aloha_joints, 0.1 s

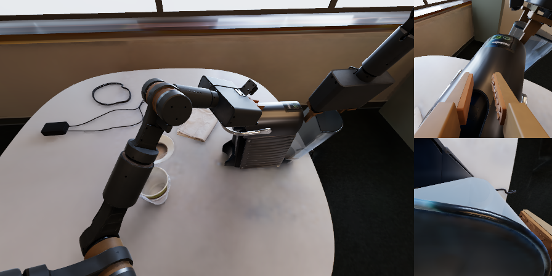R joints 43 62 138 74 -61 53 19, 626 -307 216, 19 13 -97, 23 -97 -8, 69. L joints -141 -129 127 -90 -6 74 15, 634 -129 252, 42 -80 -44, -89 -47 1, 16. Base. Head 0 50. Camera 230 0 593, 64 0 -77, 1 -100 0
[-2.457, -2.257, 2.214, -1.571, -0.107, 1.288, 0.260, 0.23, 0.756, 1.078, 2.400, 1.289, -1.063, 0.920, 0.336, 0.96, 0.000, 0.000, 0.000, 0.001, 0.872]

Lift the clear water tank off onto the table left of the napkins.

[-2.457, -2.256, 2.214, -1.572, -0.106, 1.290, 0.260, 0.22, 0.766, 1.106, 2.406, 1.250, -1.038, 1.014, 0.329, 0.39, 0.000, 0.000, 0.000, 0.000, 0.871]
